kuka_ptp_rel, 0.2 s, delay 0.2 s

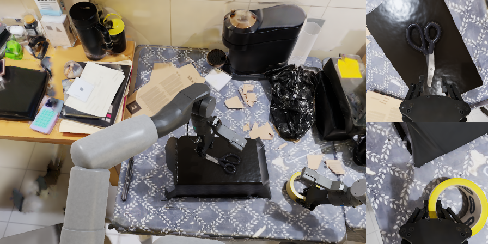R joints 99 78 -127 -84 42 4 53, 379 -385 33, 18 47 -87, 93 -36 0, 16. L joints -110 2 126 -59 -54 16 -70, 470 -41 164, -8 -17 -98, -90 44 0, 34. Camera -2 19 1200, 48 3 -87, 9 -100 2

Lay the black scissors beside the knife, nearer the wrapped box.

R: PTP_REL {A1 0.00, A2 -0.25, A3 -0.03, A4 0.21, A5 0.07, A6 0.11, A7 0.30}
R: GRIP(40.2)
L: PTP_REL {A1 0.56, A2 -0.31, A3 0.08, A4 0.15, A5 0.07, A6 0.02, A7 0.52}
L: GRIP(33.1)
